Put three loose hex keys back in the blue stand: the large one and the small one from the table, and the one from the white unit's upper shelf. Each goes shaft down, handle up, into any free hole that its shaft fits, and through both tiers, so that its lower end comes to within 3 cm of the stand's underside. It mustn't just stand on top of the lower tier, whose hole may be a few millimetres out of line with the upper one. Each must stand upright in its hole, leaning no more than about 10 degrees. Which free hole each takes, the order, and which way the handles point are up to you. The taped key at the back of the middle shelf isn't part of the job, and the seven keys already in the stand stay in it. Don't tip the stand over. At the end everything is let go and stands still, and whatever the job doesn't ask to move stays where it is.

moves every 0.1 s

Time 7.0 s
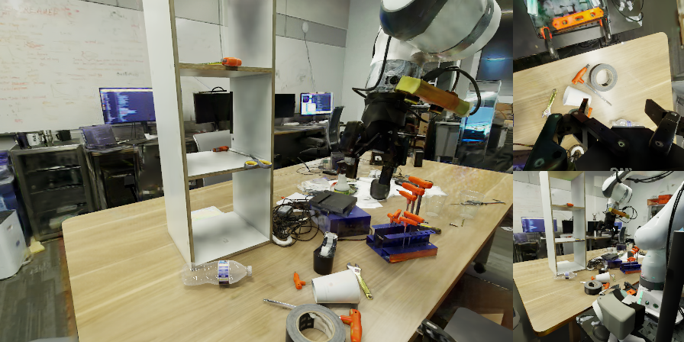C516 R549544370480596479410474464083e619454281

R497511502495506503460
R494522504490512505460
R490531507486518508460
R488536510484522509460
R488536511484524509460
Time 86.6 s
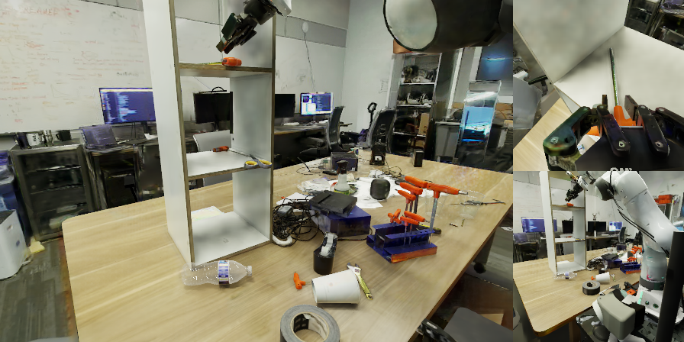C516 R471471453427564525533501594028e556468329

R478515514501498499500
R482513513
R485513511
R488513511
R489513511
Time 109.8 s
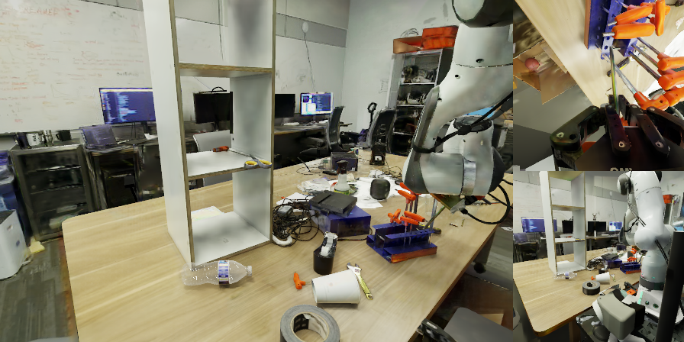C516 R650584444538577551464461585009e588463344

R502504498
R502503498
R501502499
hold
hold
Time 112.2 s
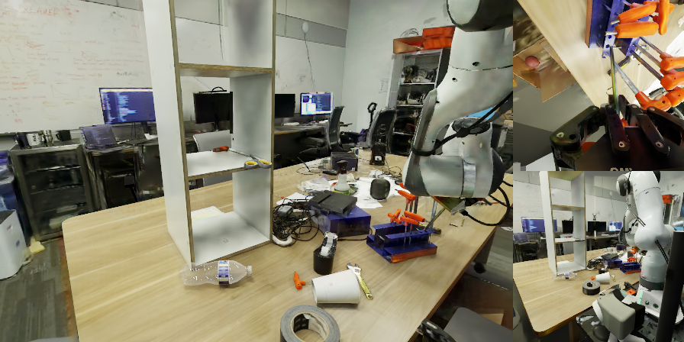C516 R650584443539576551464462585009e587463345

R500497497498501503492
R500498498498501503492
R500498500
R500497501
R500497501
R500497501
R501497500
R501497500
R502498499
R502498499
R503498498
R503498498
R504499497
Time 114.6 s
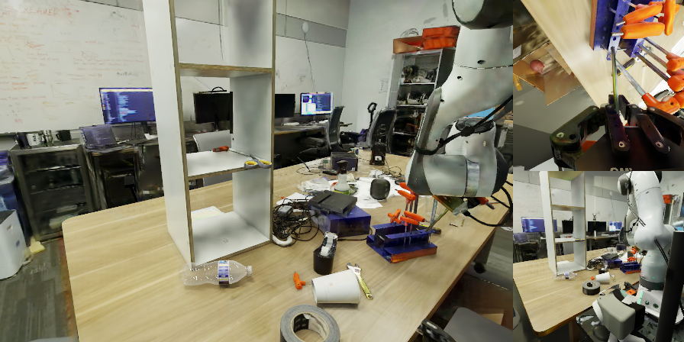C516 R651586442538579549466462586009e589463345

R501498498
R501498498
R500498498
R500498499
hold
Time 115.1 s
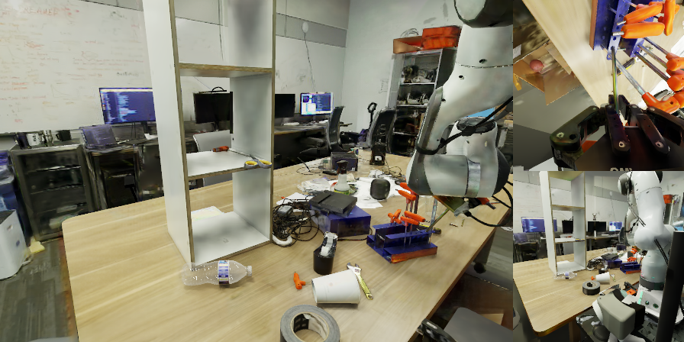C516 R651586441537578549465462586009e589462344

hold
hold
hold
hold
R499499504498496497491
R497498508495492495491
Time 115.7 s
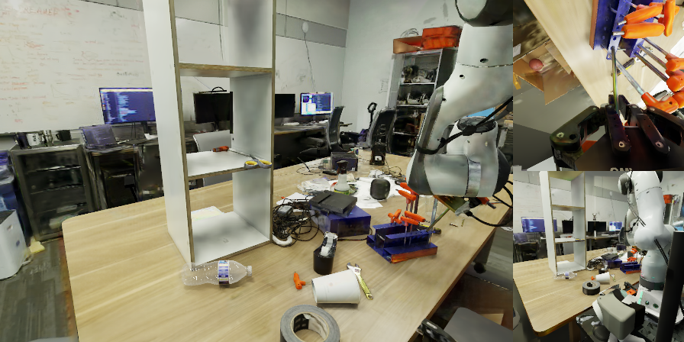C516 R651585441537578550463463585009e589462344

R495498512493488492491
R493498516491486491491
R492501519490485490491
R491503521489484489491
R489505523489484488491
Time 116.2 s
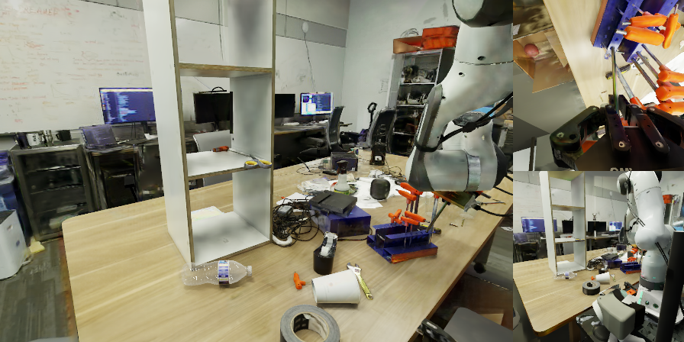C516 R649583445536579549444476580009e587462344

R488506523488483488491
R491506520491488490491
R491506519492489491491
R492506519492490491491
R492505519493490491491
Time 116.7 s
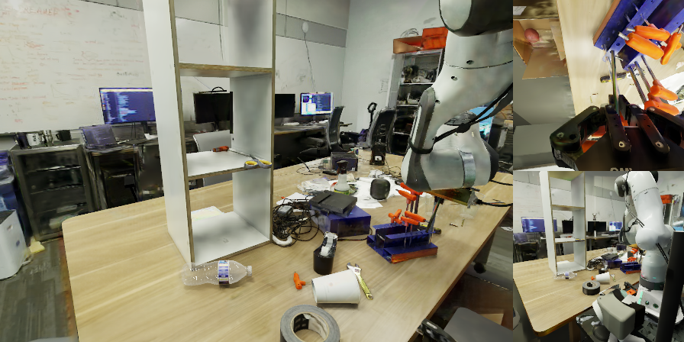C516 R646585449536580547430490571009e585464345

R494504517494493493491
R494504516495494493491
R494504516495493493491
R493504517494492493491
R493504517494492493491
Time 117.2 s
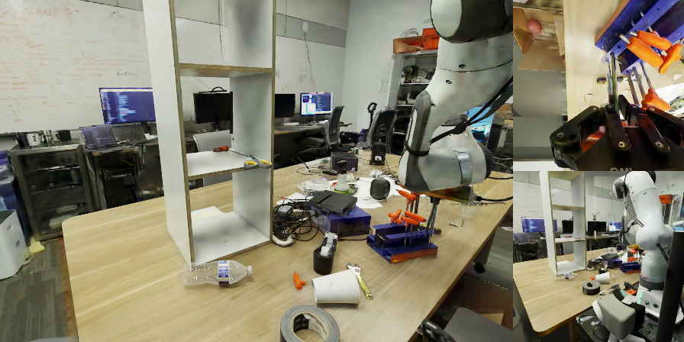C516 R644586451536581546423499563009e583465347

R494502516496495495491
R496502514497498496491
R497501513499499497491
R497500512
R498500512
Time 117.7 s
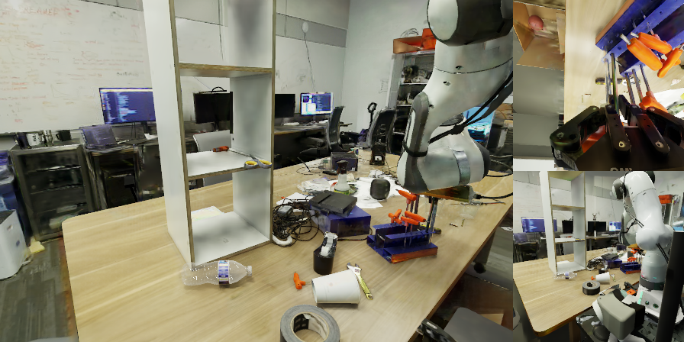C516 R643586452537581545420502560009e582466347

R498500512
R498500511
R498500509
R498499507
R499499505
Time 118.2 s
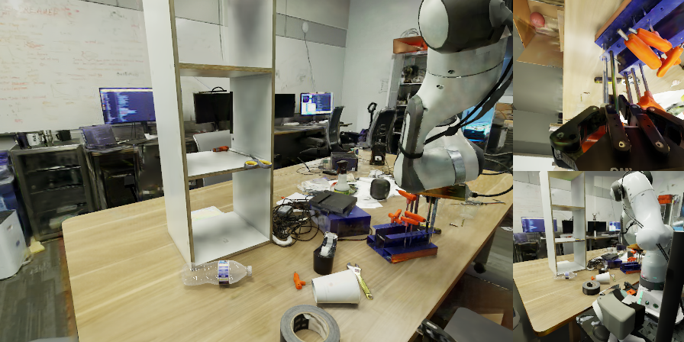C516 R643587454538581544420505560009e580468349

R500498503
R500498501
hold
hold
hold
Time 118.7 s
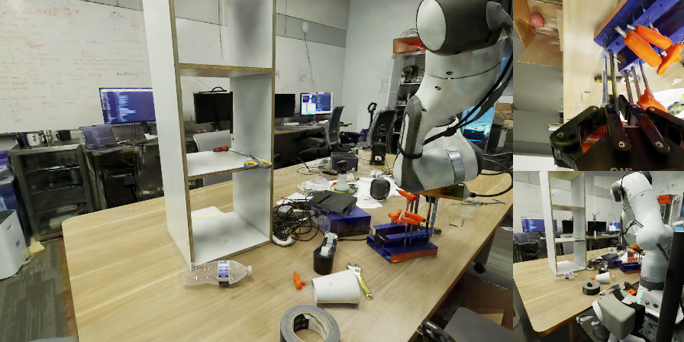C516 R643587455539581545421504561009e579468349

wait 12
R500501498
R500501498
R501505497499501500492
R502509496499503500492
R502512496
R502515496
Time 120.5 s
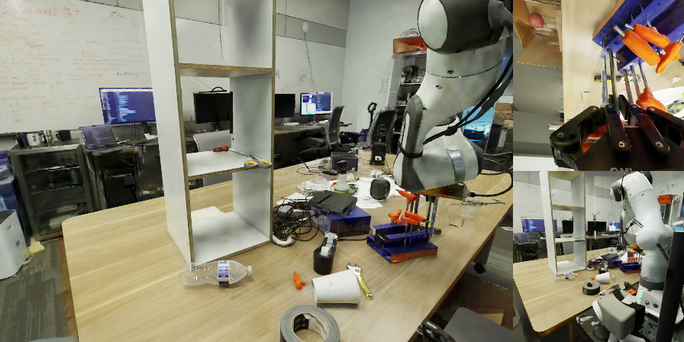C516 R643586455538581545421503561009e580468349

R501517496
R501520497
R501521497
R502518498
R503516499
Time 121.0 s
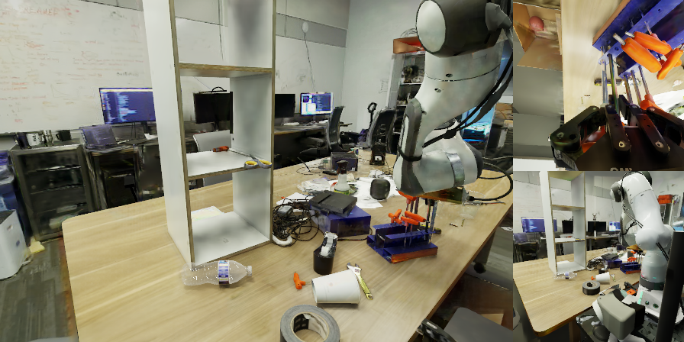C516 R642589454538581544421503562009e580469350

R503514499
R504513499
R504513499
R504512499
R504511499
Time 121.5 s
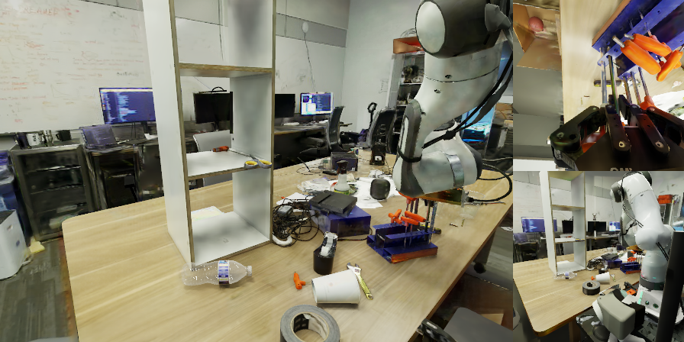C516 R642590454538582544421503562009e580469351

R505511499
R505510500
R505507500
R505503501
R504499502
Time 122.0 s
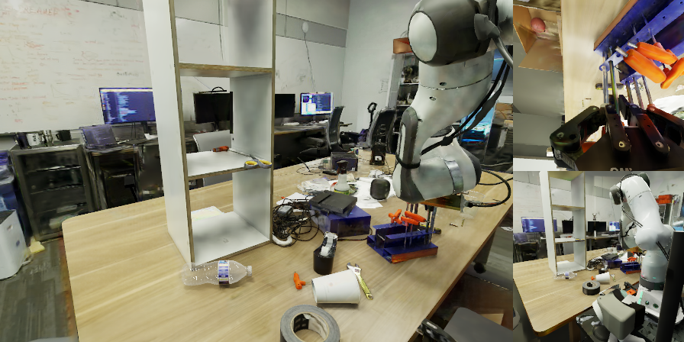C516 R643594453539581543422505562009e579471353

R503497503
R503496503
R502496503
R502496503
R501497502
